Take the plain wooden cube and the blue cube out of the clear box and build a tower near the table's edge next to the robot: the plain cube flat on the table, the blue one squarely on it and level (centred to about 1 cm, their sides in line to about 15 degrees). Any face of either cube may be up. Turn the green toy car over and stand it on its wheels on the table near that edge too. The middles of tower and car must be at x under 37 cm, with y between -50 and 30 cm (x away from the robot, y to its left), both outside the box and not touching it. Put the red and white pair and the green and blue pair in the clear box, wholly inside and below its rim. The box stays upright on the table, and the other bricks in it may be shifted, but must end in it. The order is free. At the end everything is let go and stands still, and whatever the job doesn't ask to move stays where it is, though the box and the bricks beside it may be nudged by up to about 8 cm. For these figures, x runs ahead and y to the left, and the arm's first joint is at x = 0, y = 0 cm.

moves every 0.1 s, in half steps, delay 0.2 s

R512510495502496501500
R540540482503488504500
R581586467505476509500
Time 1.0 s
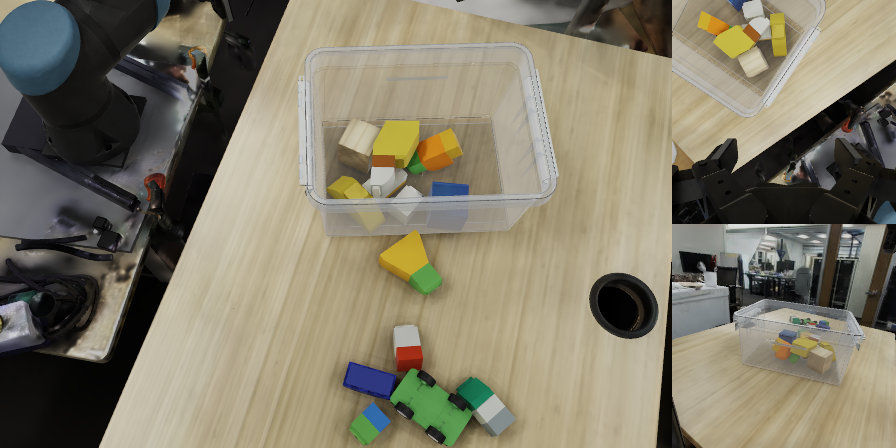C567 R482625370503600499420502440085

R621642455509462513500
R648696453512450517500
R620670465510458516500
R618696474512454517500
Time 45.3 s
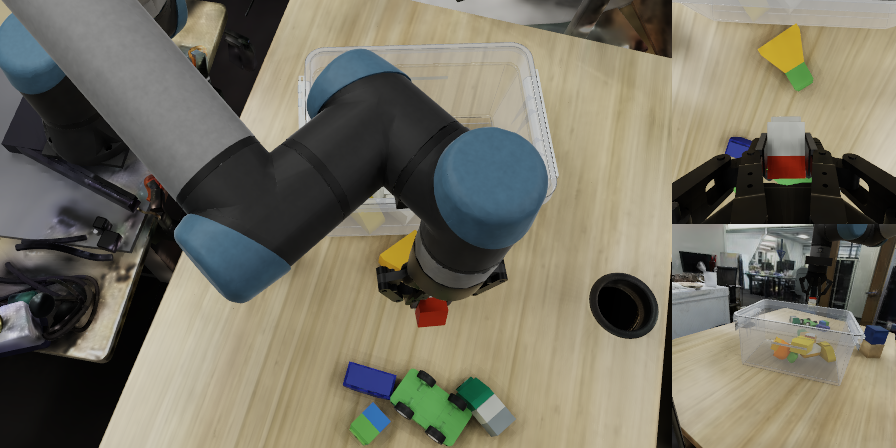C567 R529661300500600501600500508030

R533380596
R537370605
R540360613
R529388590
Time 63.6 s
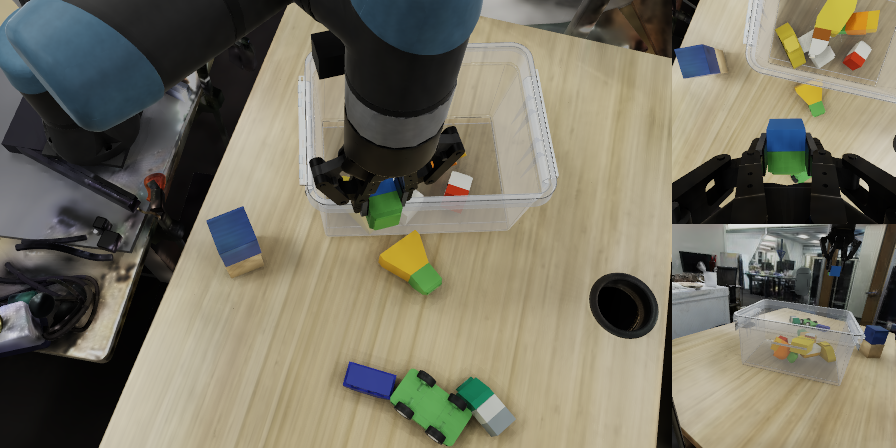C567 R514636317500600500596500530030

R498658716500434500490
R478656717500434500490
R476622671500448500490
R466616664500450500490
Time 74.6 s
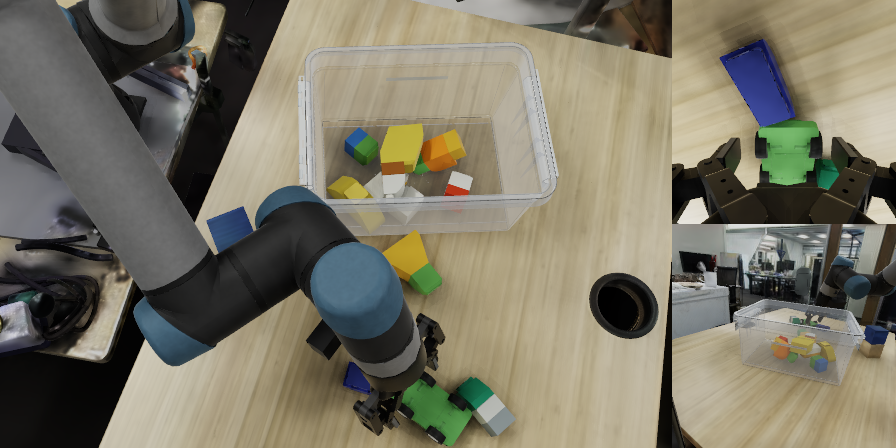C567 R526695273527594480561500580080

R507504499500502500460
R504502500
R504500500498500499460
R504498502498500499460
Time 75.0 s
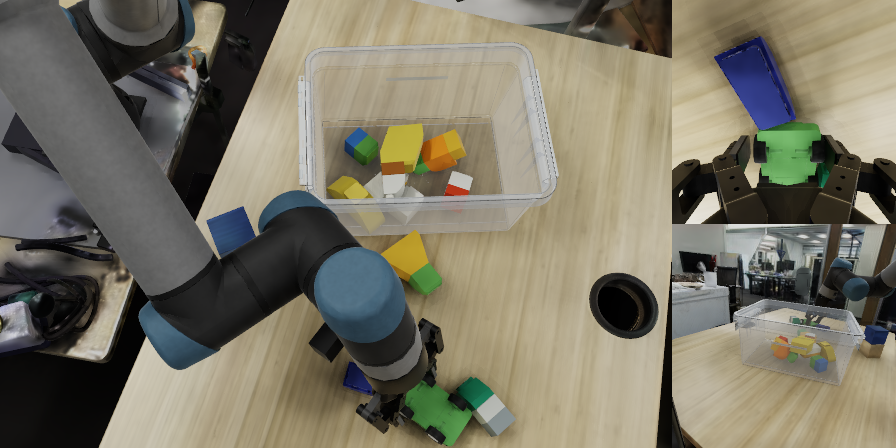C567 R526696273527594480561500579056

R504498502498500499460
R504498502500500500460
hold
hold
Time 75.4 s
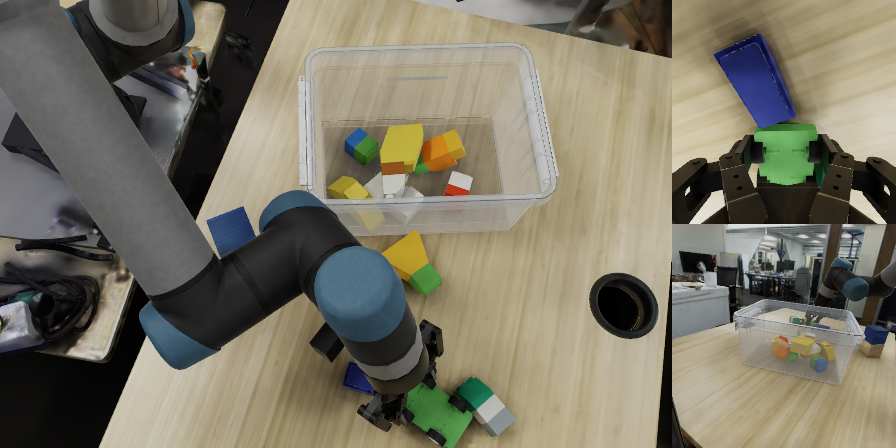C567 R526696273527594479561500579056

hold
hold
R501476503
R502452501
R497408501503500504490
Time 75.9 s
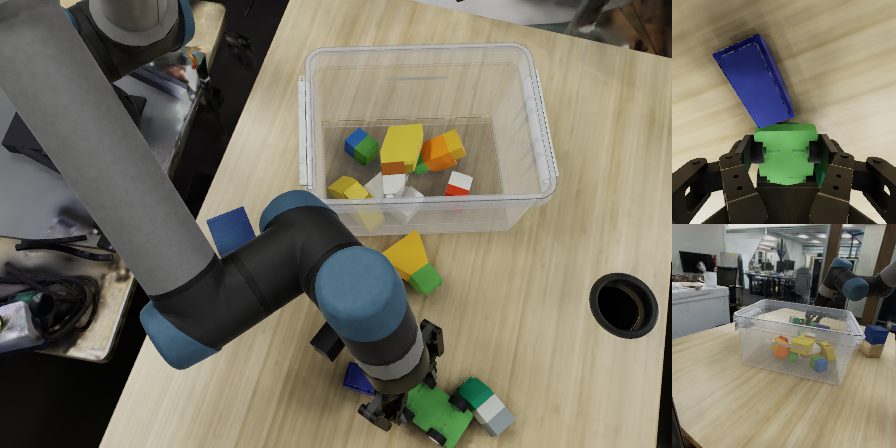C567 R526696273527594479561500579056

R495372502504500504490
R482358505514502516490
R470354507525504526490
R459362511535504533490
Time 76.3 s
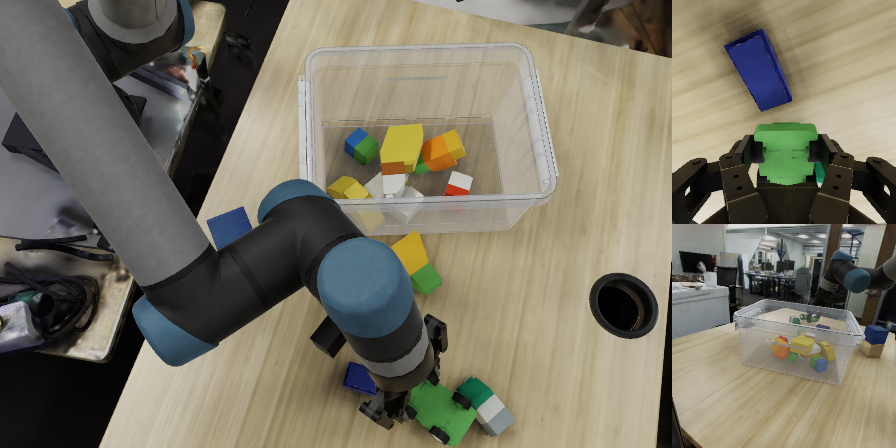C567 R526686273525595481561499579056

R454370513540506537490
R448376515542506541490
R446380514544506542490
R445384513543506544490
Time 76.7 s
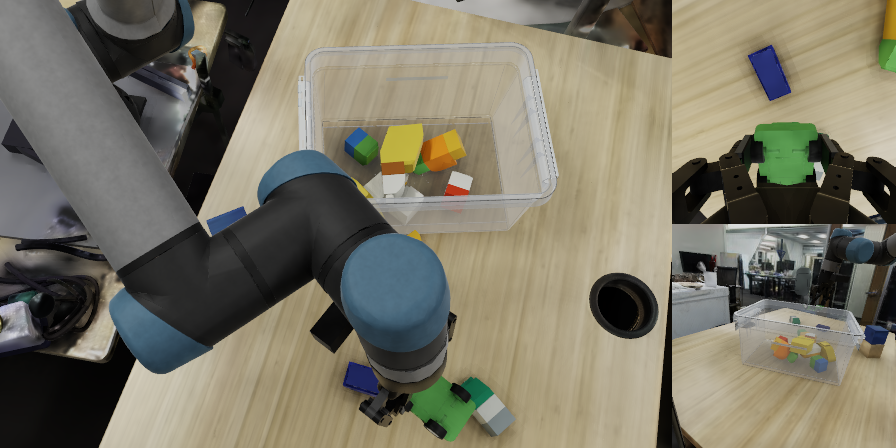C567 R522670274512599495563497578056

R445388513544508542490
R451406509538506536490
R458420508531506531490
R469446505522504522490
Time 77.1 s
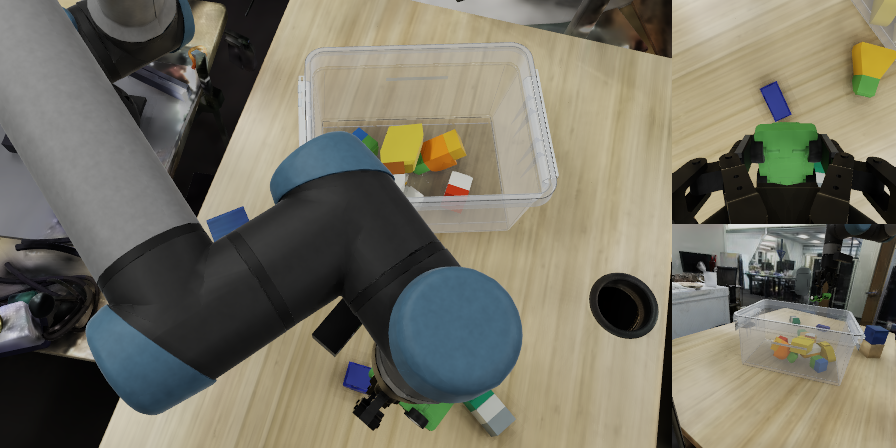C567 R516657276494599513566494575056

R479468501513502513490
R487484498507502508490
R493492496
R496498496
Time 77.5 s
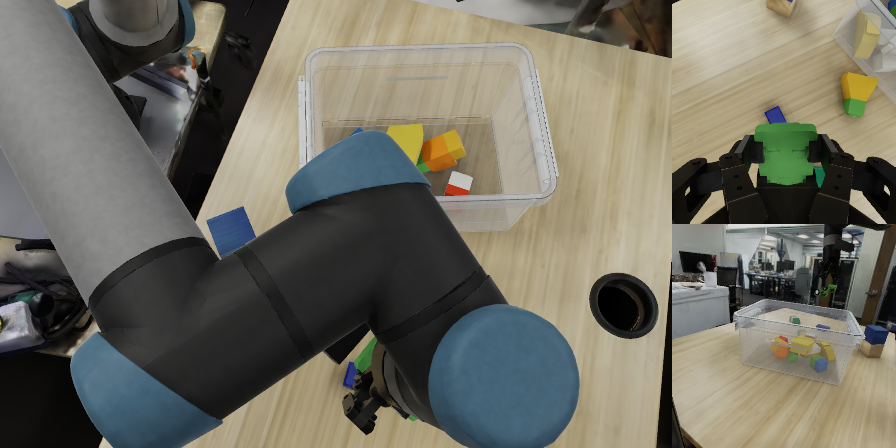C567 R513650277486597522567493574056

R496500496
R496500496
R497502496
hold
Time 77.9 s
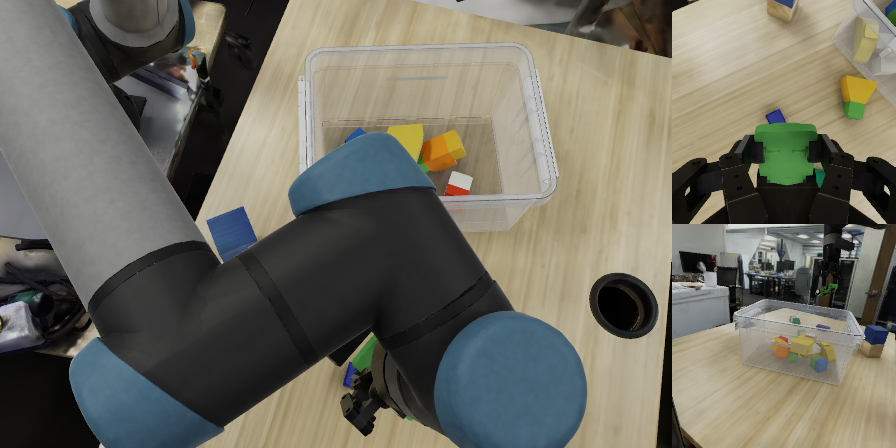C567 R513650277485596522568494573056

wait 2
R493510501504502502490
R467538504513506513490
R428574509528512529490
R383612520546516547490
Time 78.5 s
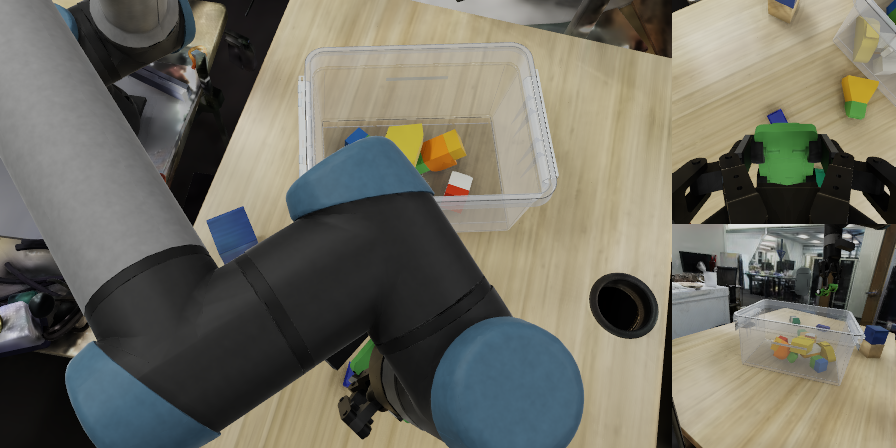C567 R512650277484596523568493573056

R341636533562522564490
R307646547577522578490
R287636557588522588490
R331598548572516571490
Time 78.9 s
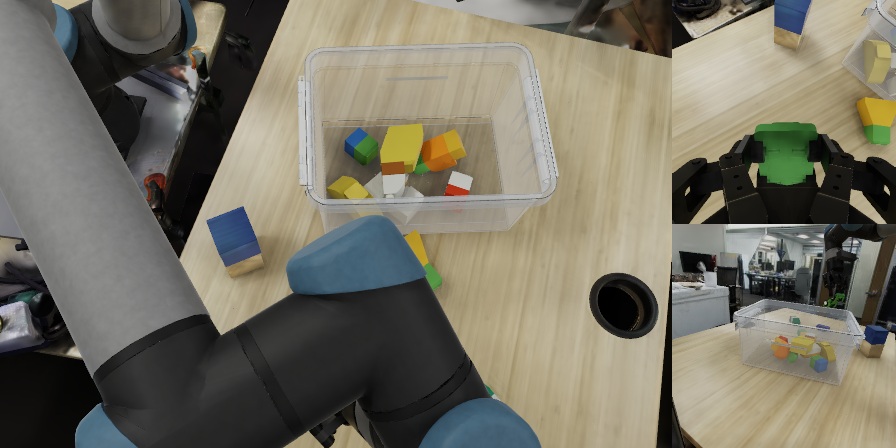C567 R497664279468585543575494566056

R329578552576514571490
R336556548580510568490
R337542546584508568490
R346526540584504564490
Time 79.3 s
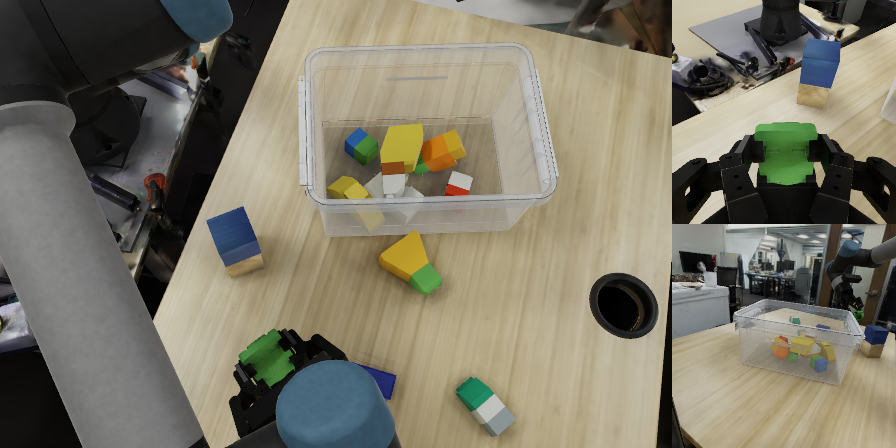C567 R475677285450553569581499559056

R370514529575502555490
R403504519558500540490
R437500511539500526490
R463500506524500514490
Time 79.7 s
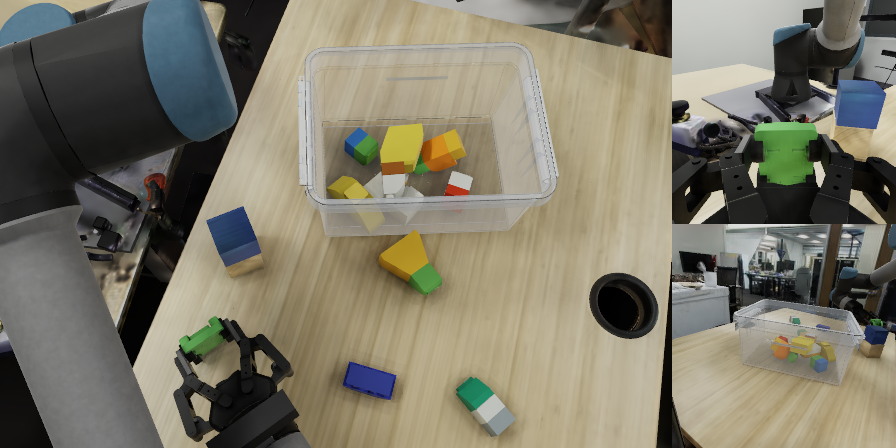C567 R457680289443514581582501557056

R482500505512500508490
R492500503507500504490
R496500503
hold
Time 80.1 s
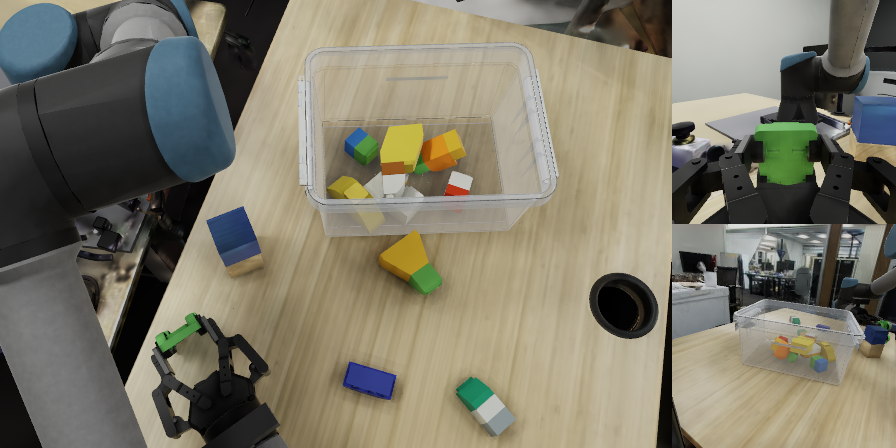C567 R453680290443503582582500557056

hold
R506504492
R513508482
R513508482
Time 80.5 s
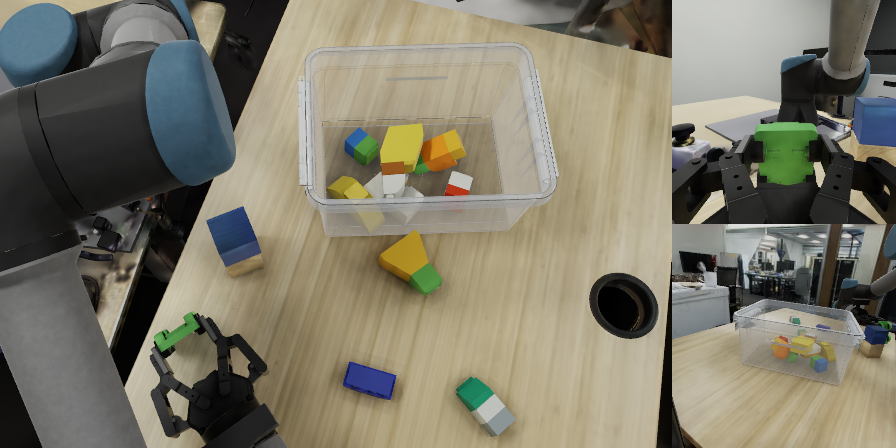C567 R453680290443502582582500557056

R520510474
R523510471
R521508475
R525508472
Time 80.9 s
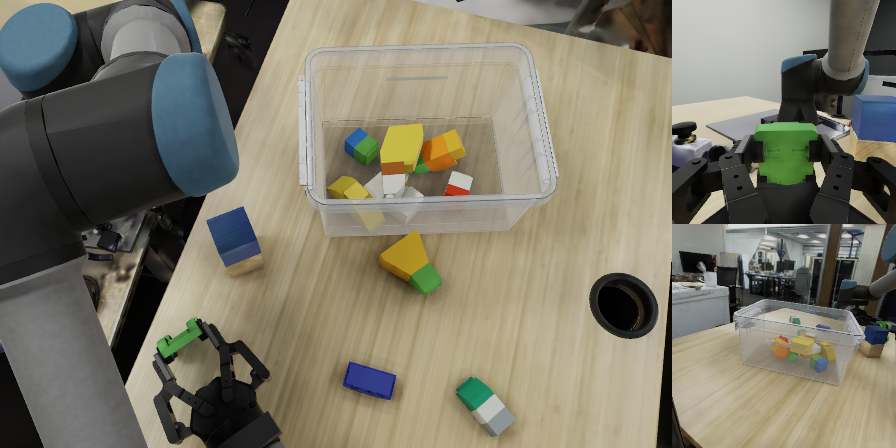C567 R454681287443501582582500557056

R526508470
R523508476
R525508472
R526508470
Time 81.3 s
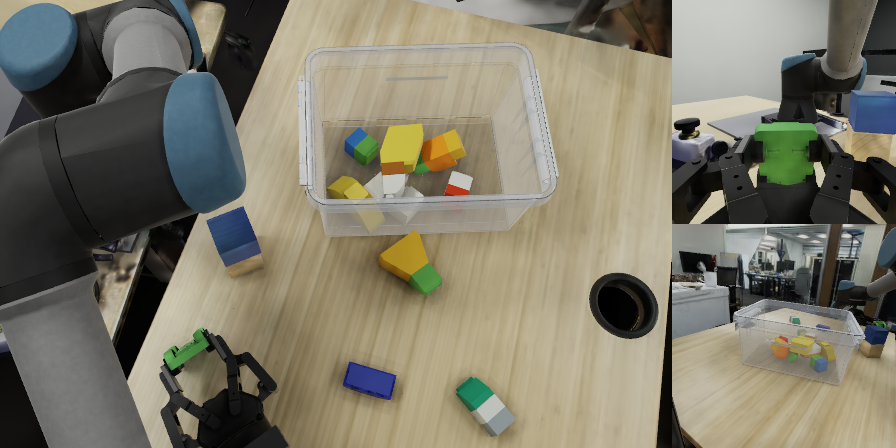C567 R456682284443501582582500557056

R523508476
R525510472
R526510470
R523510476
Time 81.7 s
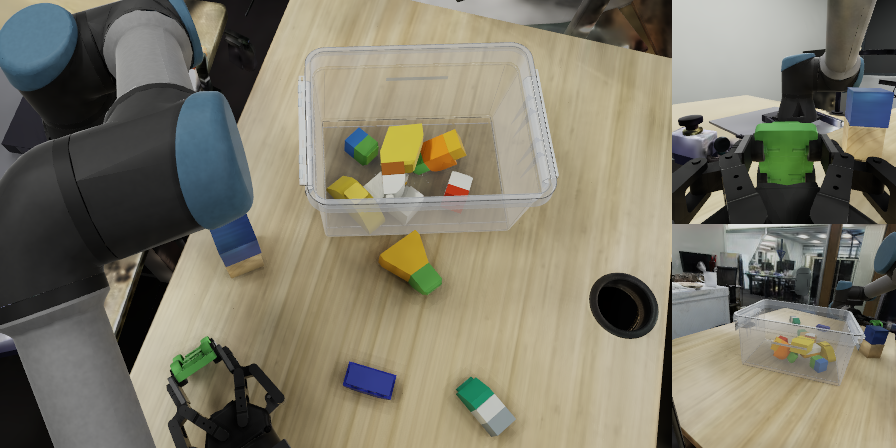C567 R459683281443501582582500557056

R523512476495500497490
R523514476491500496490
R524518474487500491490
R525520472483500489490
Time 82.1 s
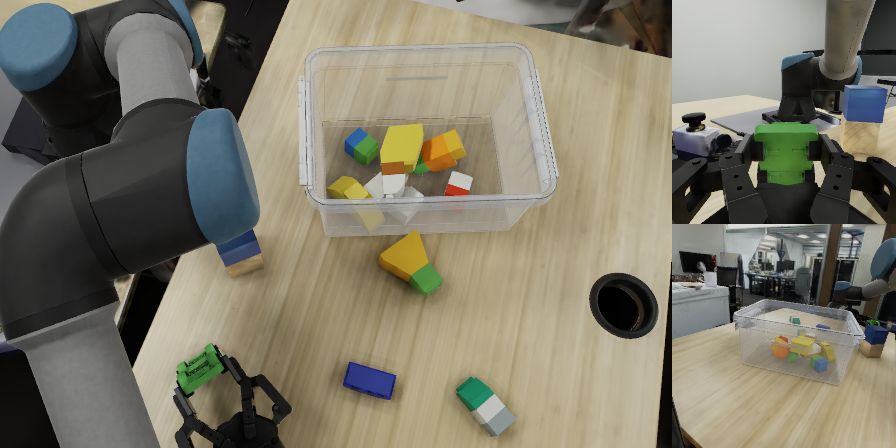C567 R461684278443501582582500557056

R525522472480498486490
R525526472477498484490
R525528472475498483490
R524528474473500482490
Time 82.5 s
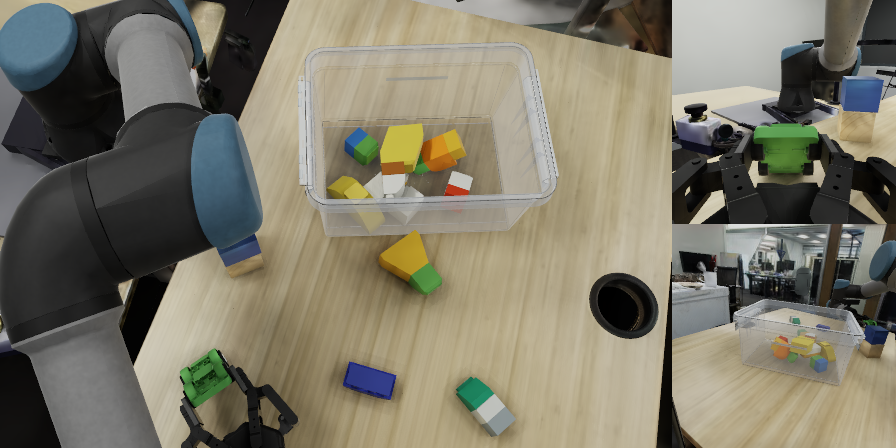C567 R463686275443508582582500557056

R524530474469500480490
R523530476469500478490
R522530478465500476490
R521532479465500476490
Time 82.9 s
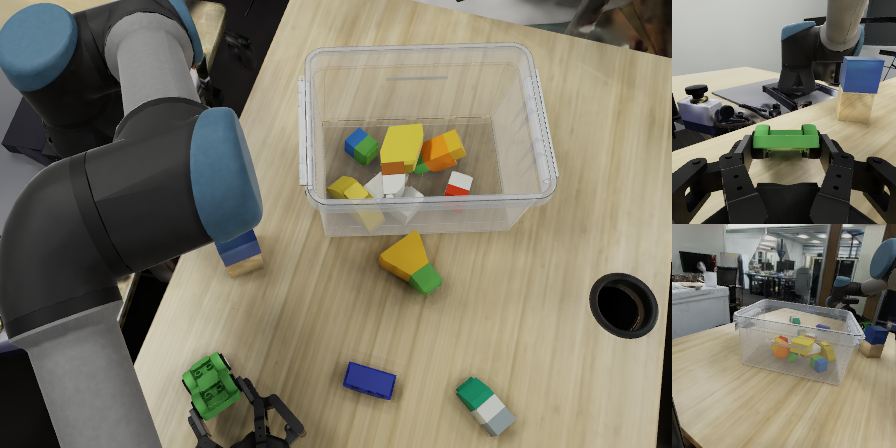C567 R465689272444520580582500557056

R520532481463500475490
R520532483461500474490
R516524486470498479524
R512516490478498485524
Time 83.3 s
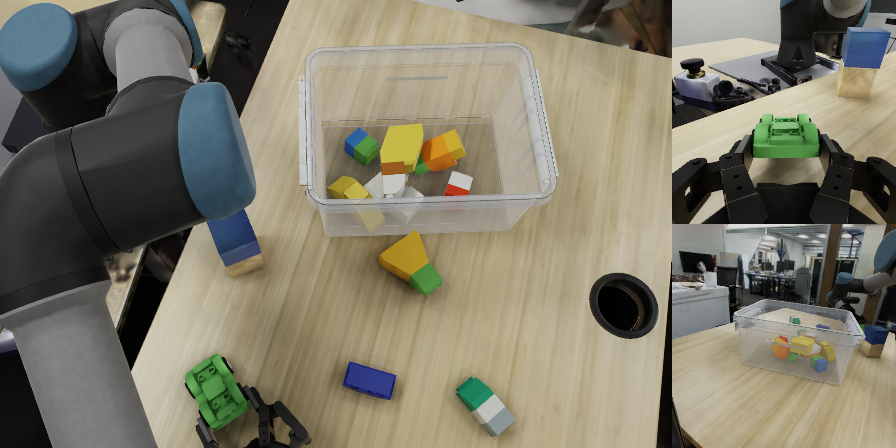C567 R466694270447536577582500557056

R510508494487498491523
R509504495492500494524
R508500497495500497518
R507496499
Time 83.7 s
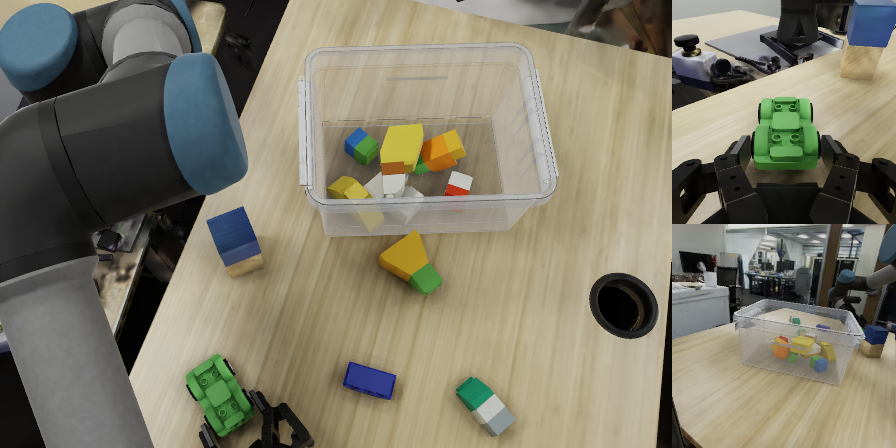C567 R467696269449545573582500557077

R505496498
R504494500
R503496499
hold
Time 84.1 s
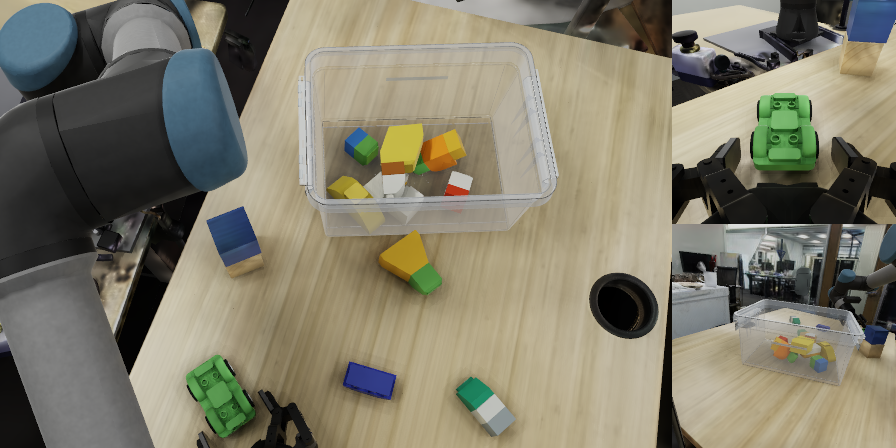C567 R468696268449547572582500557080

hold
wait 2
R502480496
R504460493
R508428488
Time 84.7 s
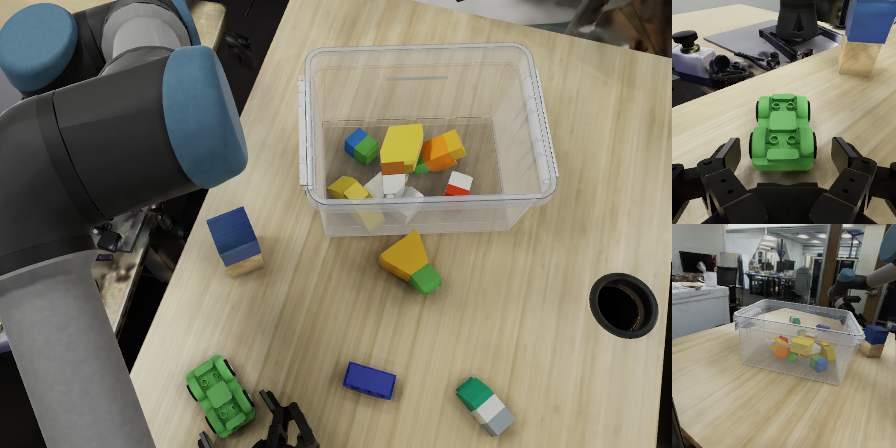C567 R468695268449547572582500557080

R511400483
R512398481
R511404483
R508432488
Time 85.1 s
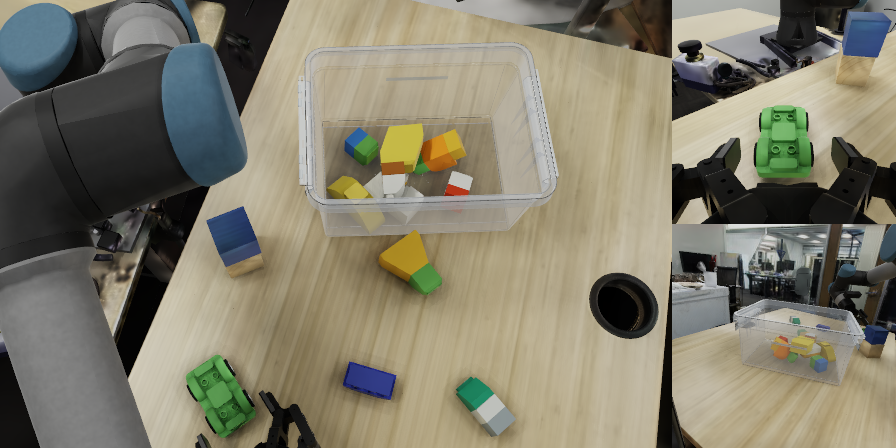C567 R469687267449546572582500557080

R505456494
R504476497
R503488499
R501494498
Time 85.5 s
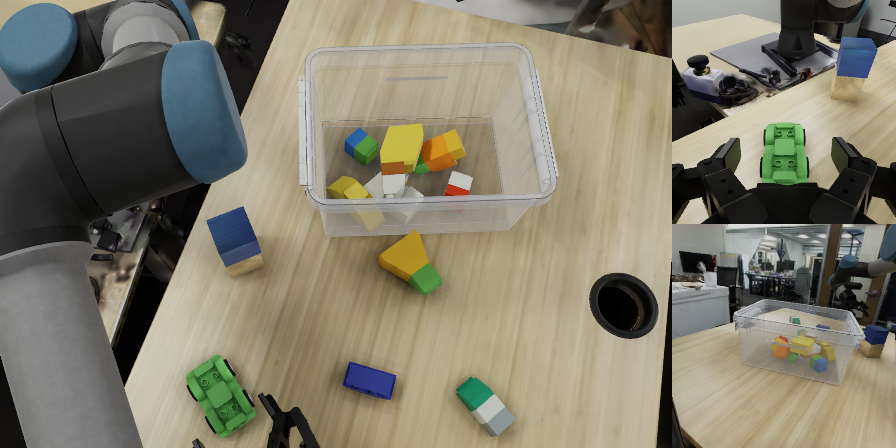C567 R470679265449546572582500557080

hold
hold
hold
hold
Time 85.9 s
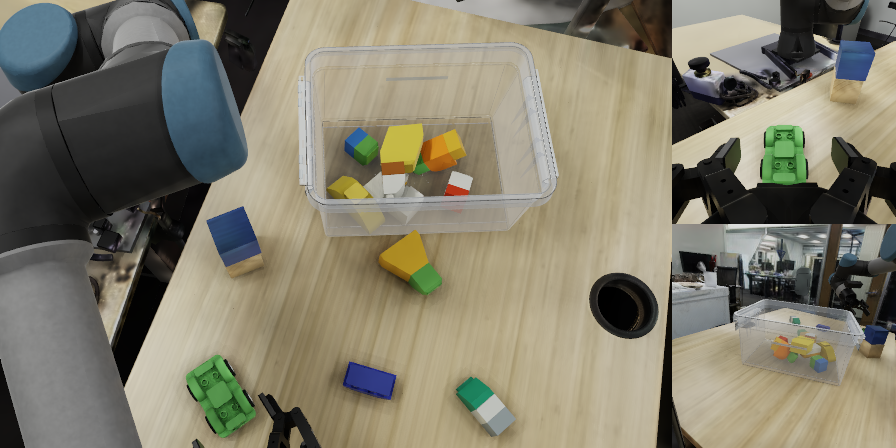C567 R470678265449547572582500557080

hold
hold
hold
hold
